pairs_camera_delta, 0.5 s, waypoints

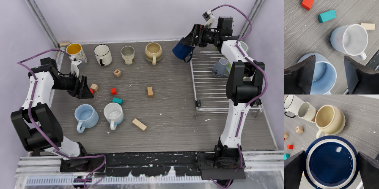R 229 -267 1006, -72 -31 62, 69 -16 71, 84. L -244 -6 912, 70 6 71, 67 28 -68, 50. Camera 942, -5 -50 -87

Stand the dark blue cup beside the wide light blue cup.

R: position x=-80 y=+17 z=-62 rotation rx=-2.8 ry=-14.1 rz=+6.1 grip=-41 | L: position x=+38 y=-23 z=-16 rotation rx=-2.8 ry=+11.6 rz=-16.8 grip=+1
